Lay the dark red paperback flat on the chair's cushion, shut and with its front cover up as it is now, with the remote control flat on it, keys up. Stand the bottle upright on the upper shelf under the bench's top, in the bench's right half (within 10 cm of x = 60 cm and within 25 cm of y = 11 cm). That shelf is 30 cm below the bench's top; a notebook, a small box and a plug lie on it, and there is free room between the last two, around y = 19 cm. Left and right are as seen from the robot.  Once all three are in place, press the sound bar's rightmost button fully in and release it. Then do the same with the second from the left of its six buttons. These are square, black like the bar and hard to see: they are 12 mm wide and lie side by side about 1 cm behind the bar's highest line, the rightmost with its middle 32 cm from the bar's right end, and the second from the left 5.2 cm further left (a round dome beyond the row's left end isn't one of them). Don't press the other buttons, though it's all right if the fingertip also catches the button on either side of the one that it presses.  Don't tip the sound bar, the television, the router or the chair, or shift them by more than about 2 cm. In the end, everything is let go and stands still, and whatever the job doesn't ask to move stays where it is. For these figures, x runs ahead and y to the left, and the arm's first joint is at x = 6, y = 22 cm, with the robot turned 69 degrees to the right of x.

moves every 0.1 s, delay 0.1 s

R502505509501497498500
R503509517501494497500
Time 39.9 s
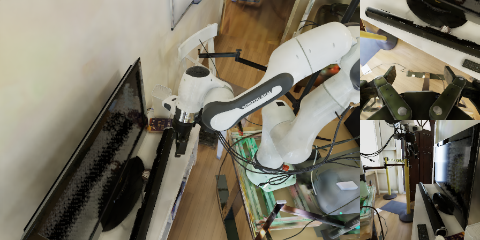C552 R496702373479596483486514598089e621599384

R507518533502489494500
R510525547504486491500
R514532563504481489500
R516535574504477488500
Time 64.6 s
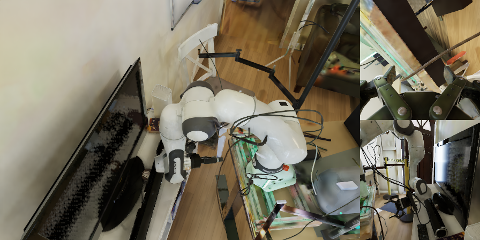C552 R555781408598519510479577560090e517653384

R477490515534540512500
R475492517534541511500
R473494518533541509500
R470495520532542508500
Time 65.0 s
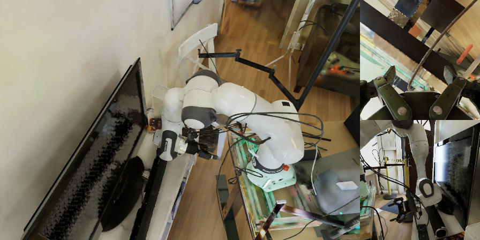C552 R550783414592532477503553584090e519651395

R467496521532543506500
R465497523531544505500
R462498525530545504500
R460498527529545503500
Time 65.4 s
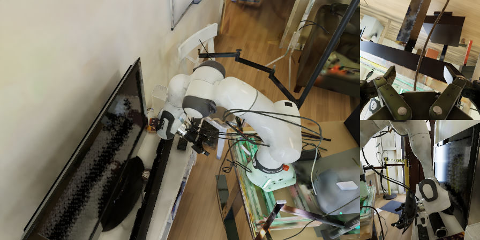C552 R543787423573549452539529588090e523649404

R458498529527546502500
R457498530525547501500
R456498533524548500500
R456498535522549499500
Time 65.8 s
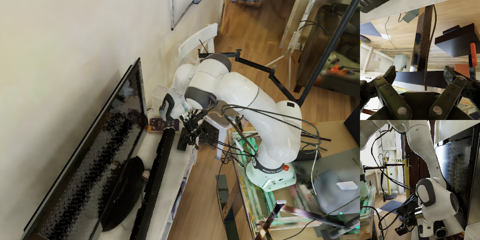C552 R533791434544566439575510566090e527647412

R455497536520549499500
R455496537519550499500
R456494536517548499500
R457492534514547498500
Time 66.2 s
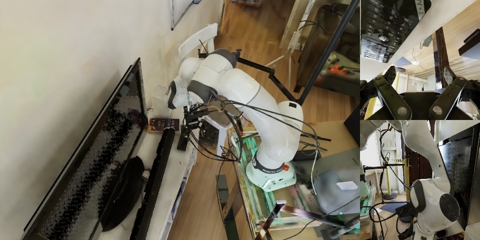C552 R522796447513580441597502524090e530646417

R463489527511540498500
R469487521508534498500
R475486513505527499500
R480484508503522499500
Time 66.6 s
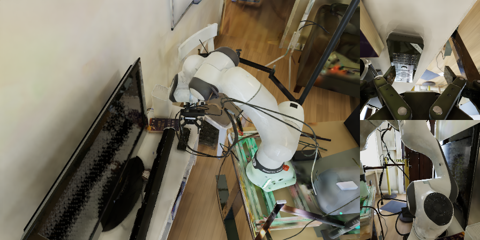C552 R514798458495586450599500490090e532646419

R485483501501515499500
R487482497500510500500
R489482494499507500500
R489481492498505500500
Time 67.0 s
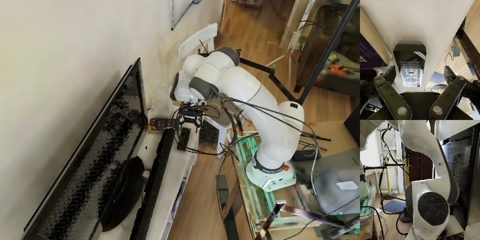C552 R513799460491587452598500481090e532646420

R489481492498505500500
R489481492498505500500
R490482492498504501500
R492485493
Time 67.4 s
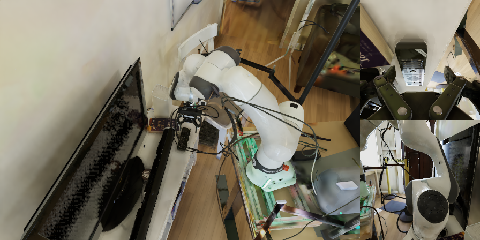C552 R511797459489587452597500477090e533644419

R496490495
R500496497
R502501499
R503503500
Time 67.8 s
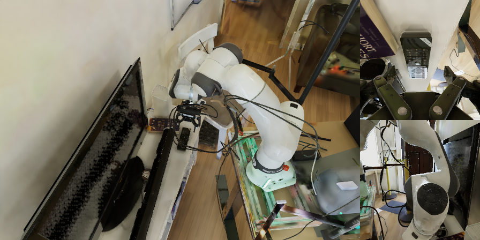C552 R510793458487587452597501475090e534641419

R502503501
R501503501
R501503502
R500503502
